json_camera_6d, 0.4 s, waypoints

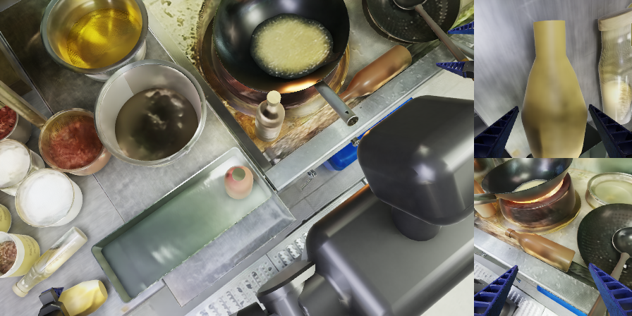R 548 -289 1091, -75 -18 64, 42 -87 25, 103. L -427 381 1061, -18 -9 98, -40 -90 -16, 101. Camera 1165, 0 -26 -97
{"right": {"position": [0.548, -0.289, 1.091], "rotation": [-0.513, -0.455, -0.728, 0.420, -0.873, 0.249], "gripper": 0.103}, "left": {"position": [-0.427, 0.381, 1.061], "rotation": [-0.899, 0.420, -0.124, -0.400, -0.903, -0.157], "gripper": 0.101}}

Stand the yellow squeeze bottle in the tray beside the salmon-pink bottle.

{"right": {"position": [0.548, -0.289, 1.091], "rotation": [-0.513, -0.455, -0.728, 0.420, -0.873, 0.249], "gripper": 0.103}, "left": {"position": [-0.414, 0.372, 1.063], "rotation": [-0.896, 0.439, -0.071, -0.427, -0.893, -0.142], "gripper": 0.064}}
